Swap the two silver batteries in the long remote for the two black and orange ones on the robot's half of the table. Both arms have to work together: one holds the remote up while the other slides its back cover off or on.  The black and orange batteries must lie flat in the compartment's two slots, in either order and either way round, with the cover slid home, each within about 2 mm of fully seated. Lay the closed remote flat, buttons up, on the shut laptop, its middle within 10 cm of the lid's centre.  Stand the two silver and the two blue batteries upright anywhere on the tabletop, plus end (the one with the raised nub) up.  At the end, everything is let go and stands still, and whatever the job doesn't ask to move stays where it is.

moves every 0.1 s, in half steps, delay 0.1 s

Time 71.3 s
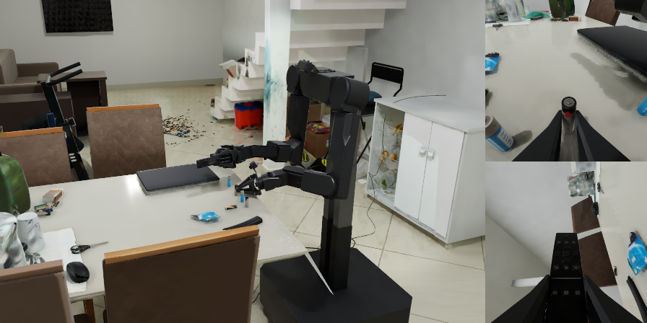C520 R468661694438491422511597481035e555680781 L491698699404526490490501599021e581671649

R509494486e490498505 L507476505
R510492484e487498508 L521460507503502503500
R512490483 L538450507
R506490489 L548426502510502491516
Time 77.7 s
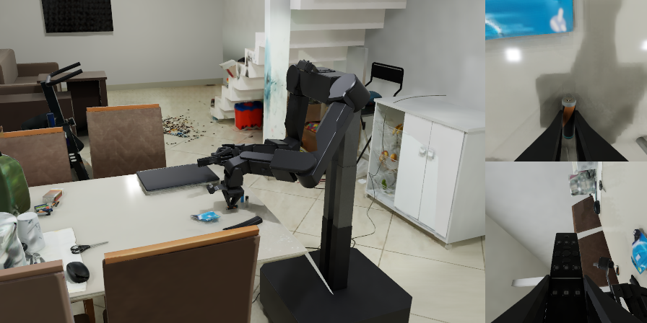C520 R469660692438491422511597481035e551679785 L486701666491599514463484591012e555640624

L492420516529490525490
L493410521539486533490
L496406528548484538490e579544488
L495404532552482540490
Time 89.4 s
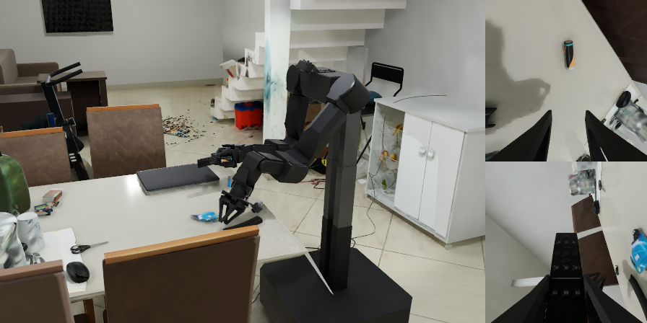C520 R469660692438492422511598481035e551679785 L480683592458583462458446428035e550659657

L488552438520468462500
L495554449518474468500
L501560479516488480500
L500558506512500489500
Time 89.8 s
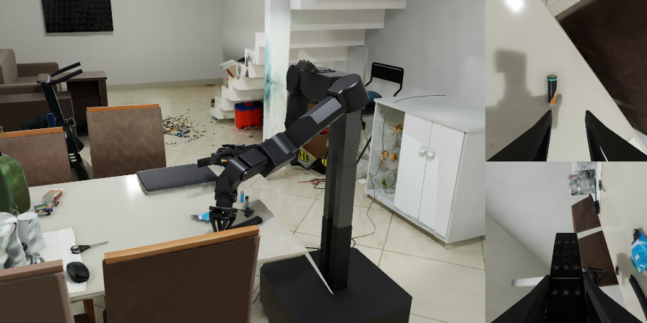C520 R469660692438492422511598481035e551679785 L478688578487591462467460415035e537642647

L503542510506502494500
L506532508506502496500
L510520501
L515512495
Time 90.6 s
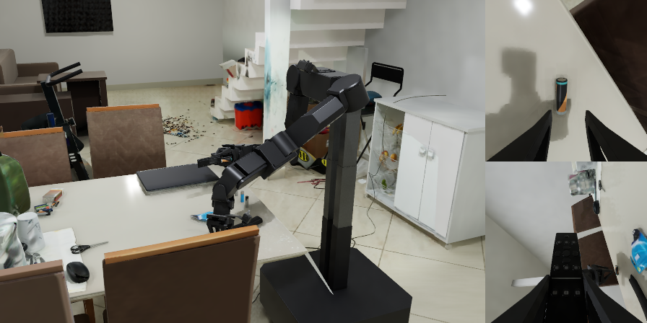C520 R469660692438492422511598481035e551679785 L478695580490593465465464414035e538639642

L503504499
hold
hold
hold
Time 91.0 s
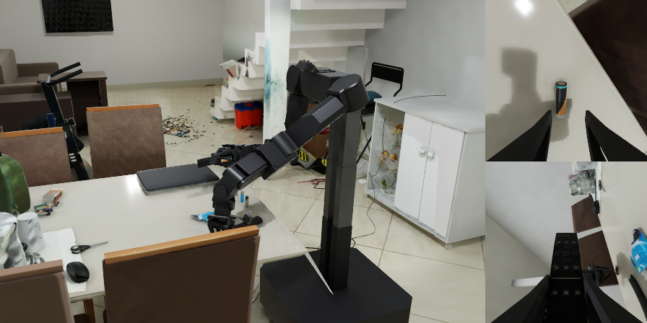C520 R469660692438492422511598481035e551679785 L478695579490593466465464413035e539639642

hold
L500508500
L501518498500504500500
L500530500
L503538499
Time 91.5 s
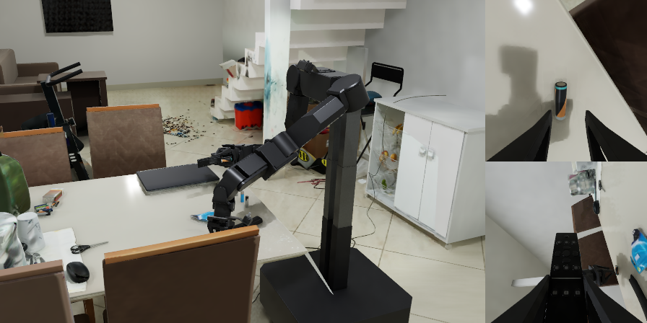C520 R469660692438492422511598481035e551679785 L478697579489593465465464413035e539639640

L502536505501504496487
L501528509501506496487
L499516508501504498493
L499508504
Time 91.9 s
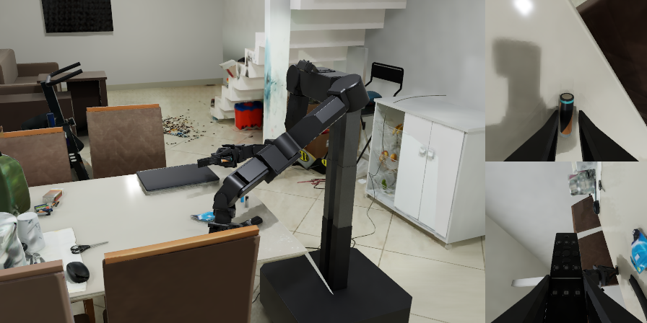C520 R469660692438492422511598481035e551679785 L478702579490593466464465414021e541639637

hold
hold
hold
hold
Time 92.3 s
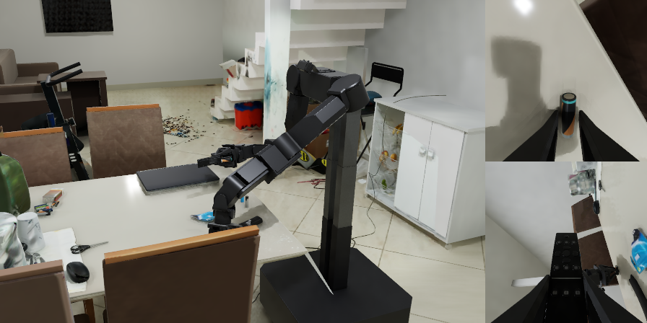C520 R469660692438492422511598481035e551679785 L478703579489593466464465414022e542639636

L500500500500502500478
L500500500500500500478
L501500496498500499488
L500500500500500500488
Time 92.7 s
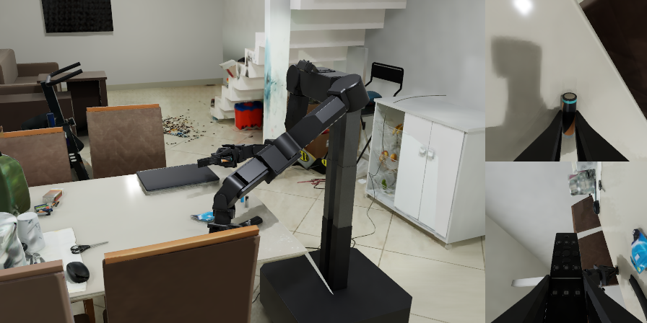C520 R469660692438492422511598481035e551679785 L478703579489593466463464414013e542639637

L500500500500500500488
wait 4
L500492500
L499484502
L500466513499508508490
L500454525498516516490
L505450544491526526490
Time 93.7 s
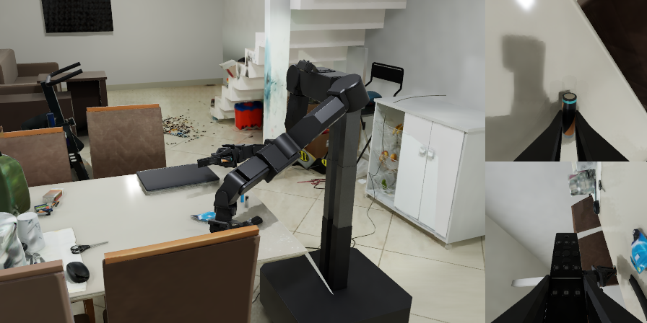C520 R469660692438492422511598481035e551679785 L477699582484594471459467415013e542641640

L512446555490534535490
L519440566489542543490
L517436583491550550490
L514436598490556552490
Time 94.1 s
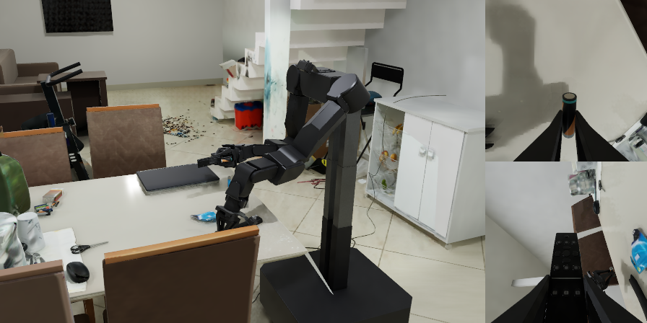C520 R469660692438492422511598481035e551679785 L478693595456588480449457426013e550656650

L519440596489556549490
L528444578483552541490
L521442573482552538490
L513444589482558534490
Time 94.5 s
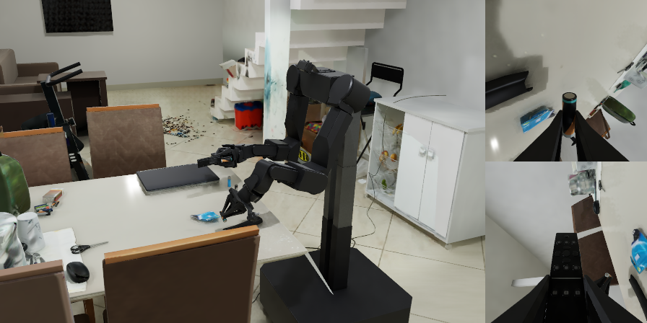C520 R469660692438492422511598481035e551679785 L480684615426567503441437449013e572669650

L516454599481560529490e566508475
L517456602480560527490e556502473
L514456603482560527490
L517454608482566526490
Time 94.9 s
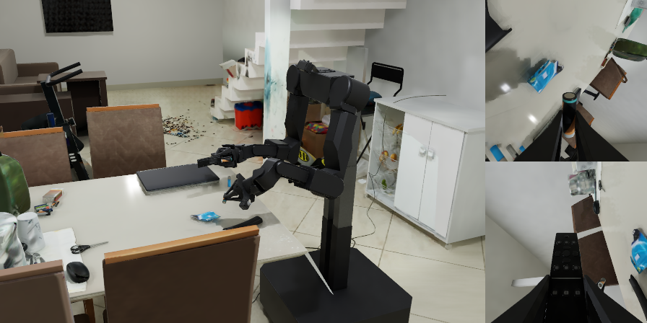C520 R469660692438492422511598481035e551679785 L481675635420551531442420483013e585670643

L519456607483566524490
L518458606485568518490
L516460605487568512490
L510456597486568510490
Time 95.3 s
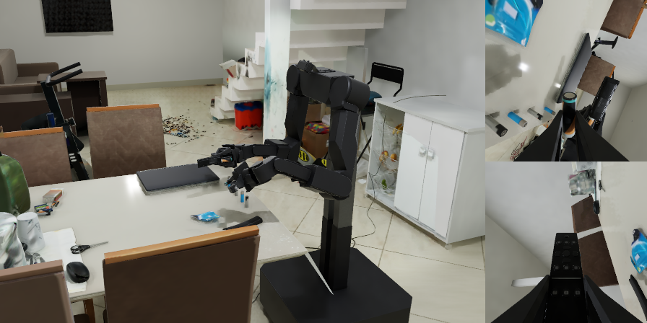C520 R469660692438492422511598481035e551679785 L486668657436545563454413515013e587665634

L501444592488568511490
L502452590487566506490
L505464587488562504490
L501472575490550505490e429442473
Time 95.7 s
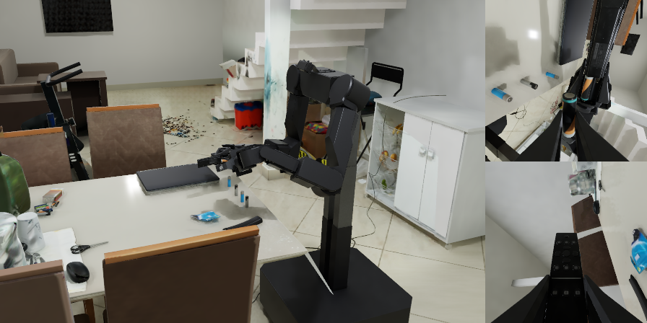C520 R469660692438492422511598481035e551679785 L488659676470547583473412540013e576656627

L496478564494540504490e435444479
L493494542491524501490
L486502527496508499490
L487502525
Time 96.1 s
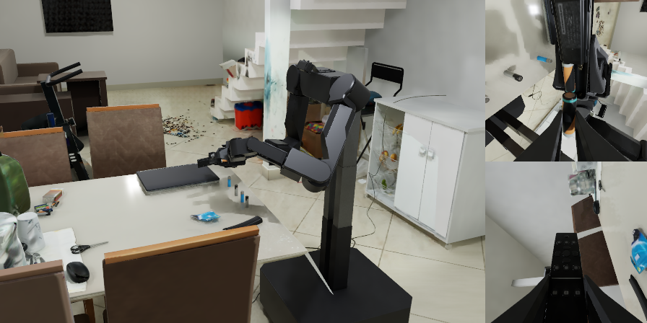C520 R469660692438492422511598481035e551679785 L488656687489550586485414549013e566648623

L487500529e476474489
L488496521e480464480
L493498502492502504490
L492496493
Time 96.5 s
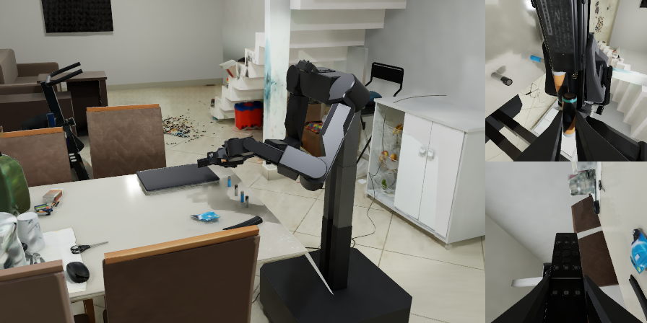C520 R469660692438492422511598481035e551679785 L487657692491549587486413548013e562645623

L496496499
L496496501
L496496501
L496496501
L496496501
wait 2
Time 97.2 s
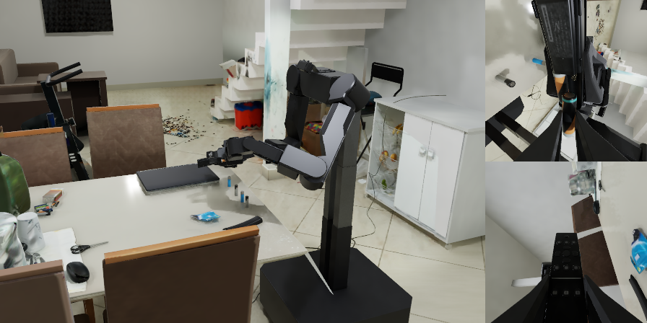C520 R469660692438492422511598481035e551679785 L486656692490550586486414549013e562644622

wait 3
L500502500
L499504502
L501506503e496482486
L501506504e495478485
L502508501
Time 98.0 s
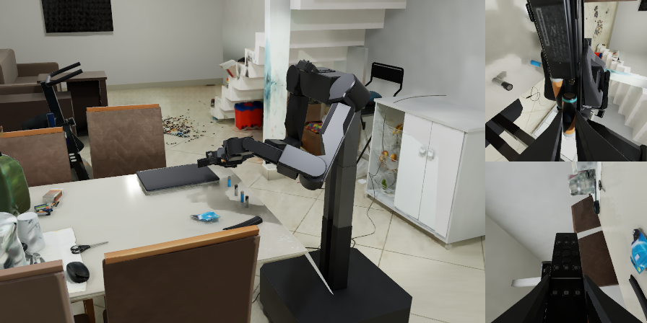C520 R469660692438492422511598481035e551679785 L486657693490549586487413548013e562643622

L496504501
L495504509
L495506513
L494504517e487492502
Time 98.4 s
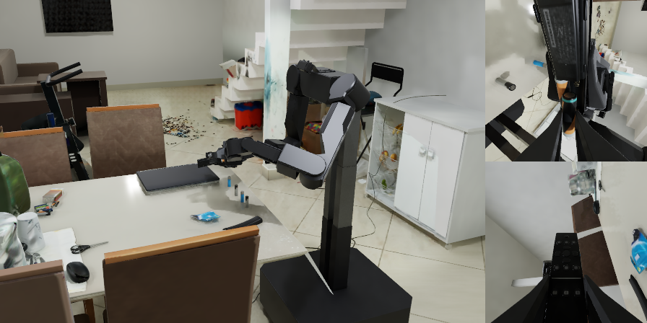C520 R469660692438492422511598481035e551679785 L485658693489551586486414549013e561641621

L495502520e485490501
L498504516
L499506510
L500506511
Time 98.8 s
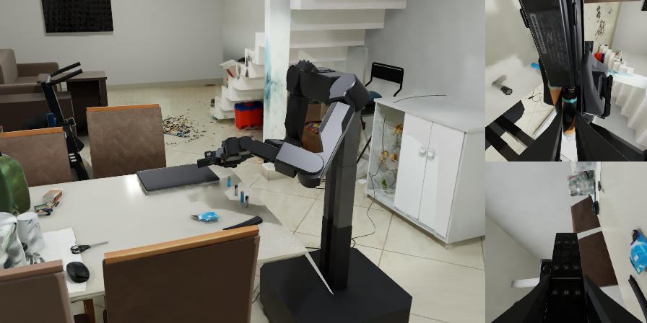C520 R469660692438492422511598481035e551679785 L484658695489551585487414549013e559640621

L501504509
L501504509
L499504508
L498504506
L493502502
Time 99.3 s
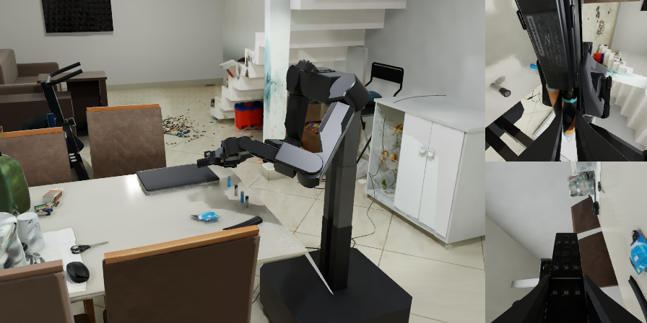C520 R469660692438492422511598481035e551679785 L483658696489550586487414549013e558640621

L490502499
L486500497500498500490
L486500497500494500490e494492498
L487502500499486502490e503500499
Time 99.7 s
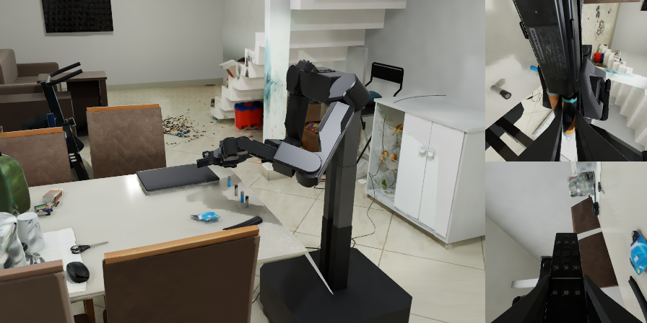C520 R469660693437492422511598481035e551679785 L482658695489550586487414549013e557639622

R504500495 L490500499497482503490
R506498494 L497498501496480505490
R506498494 L497496503497478508490
R510500491 L499496502499478508490
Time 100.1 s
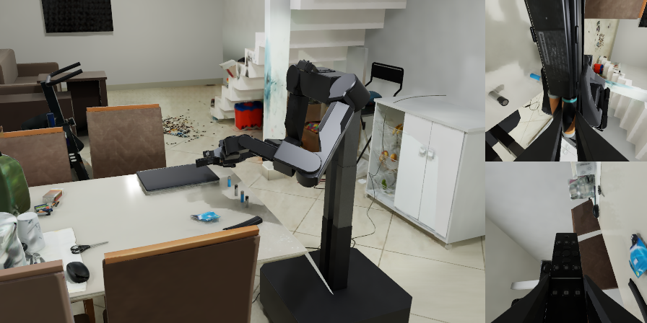C520 R468660694436492423511598481035e551679786 L480658697479552583482415549013e558640622

R510500491 L500496500499478508490
R510498491 L499496502499480508490
R508498490 L499498504502482507490
R510498489 L500498506507486509490
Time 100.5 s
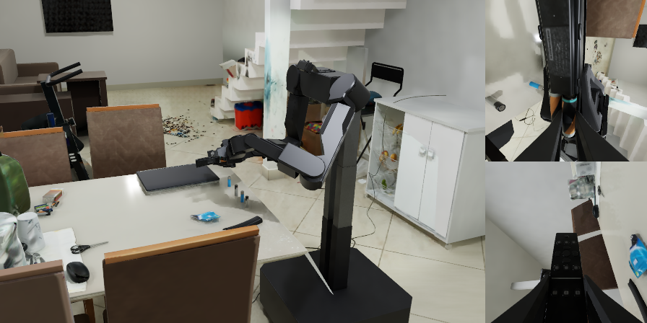C520 R468661694436492423511598481035e551679786 L480658697466552578478415548013e561644623

R510498489 L499498508514490509490
R510496489 L500498506518496509490
R510494489 L500498506520498509490
R510496489 L499502504515498505490
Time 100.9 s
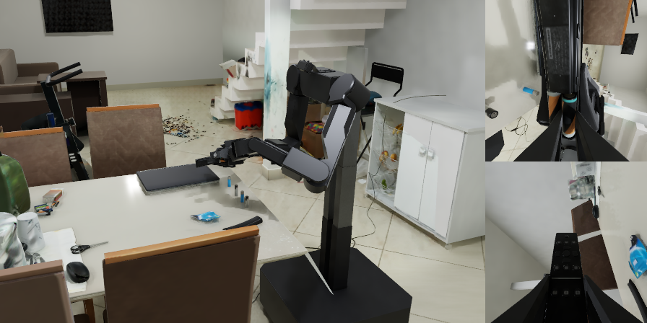C520 R467661694436492423511598481035e551679786 L479658698459544580482410540013e566649624

R510496489 L499502502512498502490
R510496489 L499502502506498500490
R510496489
R510496489 L502502501
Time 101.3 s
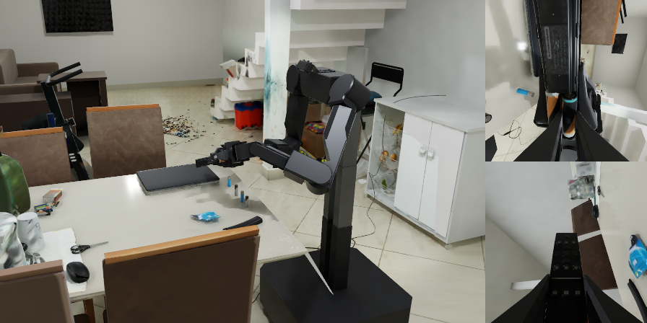C520 R467661694436492423511598481035e551679786 L479658698458539582484408536013e568651625

R510496489 L502500501
R510496489 L506498496
R510496489 L511498493
R510496489 L512496491e518512504
R510496491 L512498491e516512503
R505496493 L506498494
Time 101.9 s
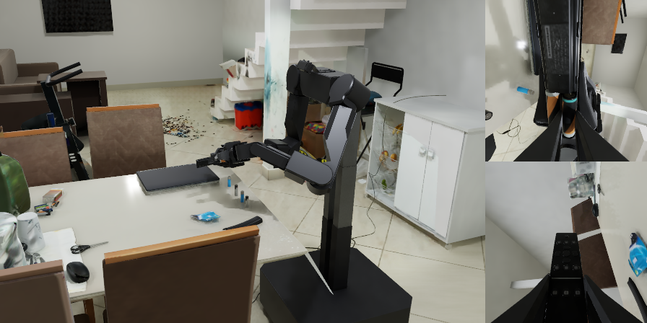C520 R468661693437492422511598481035e551679786 L480658697458539582483408535013e569652626

R501496496 L505498498
R501496498 L503498497
L503498497
L503498497
L503498497
L503498497
L503498497
L503498497
L503498497
L503498497
L503498497
L503498497
L503498497502498501514
L503498497502498501509
L503498497502498501507
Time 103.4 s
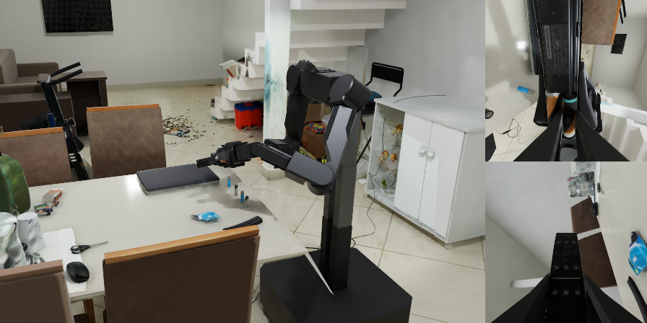C520 R469661693438492422511598482035e551679786 L481657697458538582483408535017e569652626

L505502498
L504502499
L504504499
L505502498
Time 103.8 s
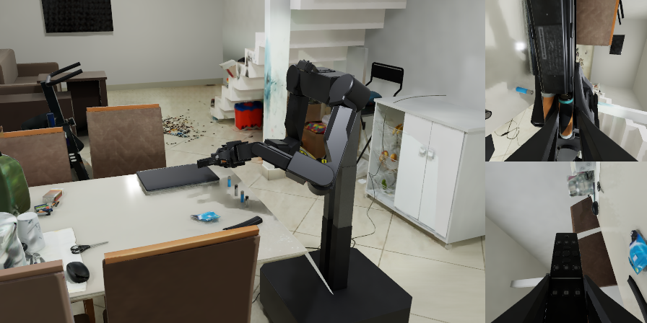C520 R469661692438492422511598481035e551679785 L481657697457538582484407534021e570652626

L505502498
L506500496
L507500492
L510498484
R497502503 L512496477
R496504505 L515496469497502508500
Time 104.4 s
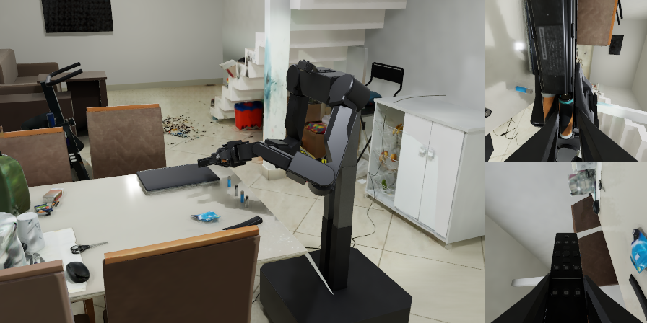C520 R470660692439491422511598481035e551679785 L481656696457537582484407533021e571652625

R494508506 L516494467497506514500
R494510504 L516498472492512533516
R494512504 L512498472489518549516
R497512503 L513514475487520548509
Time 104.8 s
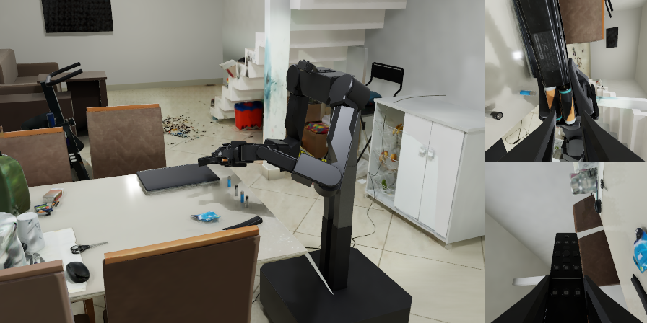C520 R470659692439490422510597480035e551679785 L484653691456531584506407537031e576652622

R497510503 L504526472487516548500
R497506503 L500522483492512535500e509514510
R497506503 L493526489492508523500e501514515
R497504503 L487514500498504512500
